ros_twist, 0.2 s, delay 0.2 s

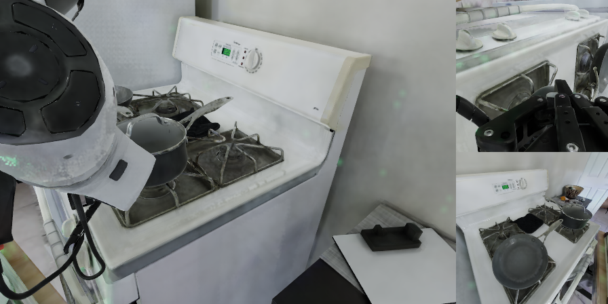R 201 -76 178, 27 71 -65, 22 61 76, 0. Camera 65 -472 437, 68 51 -52, 62 -78 5

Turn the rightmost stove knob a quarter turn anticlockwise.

twist: {linear: {x: -0.045, y: -0.026, z: -0.126}, angular: {x: 0.02, y: -0.02, z: -0.05}}
gripper: {position: 0.000}
